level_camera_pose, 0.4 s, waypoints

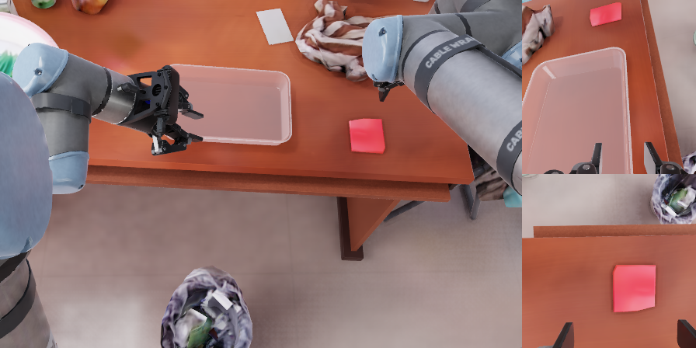R 347 729 541, 0 100 0, -100 0 -1, 88. L -21 799 499, 67 71 21, 2 26 -96, 40. Camera 869, 11 88 46, 99 -12 0
R587682385500600500400500499088 L495700375567571521502526404040

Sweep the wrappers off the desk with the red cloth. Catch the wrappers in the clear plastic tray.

R587682385500600500400500500088 L489677368567571521502526404061
